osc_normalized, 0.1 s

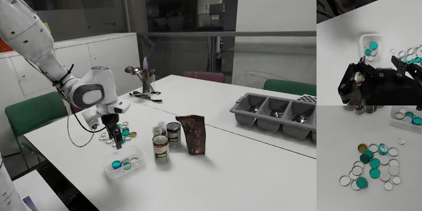R 428 3 129, 1 1 -100, 26 96 2, 88. Camera 47 -666 633, 64 64 -42, 68 -73 -8

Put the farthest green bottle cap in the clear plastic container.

[0.000, 0.001, -0.004, 0.002, 0.003, 0.000, -1.00]
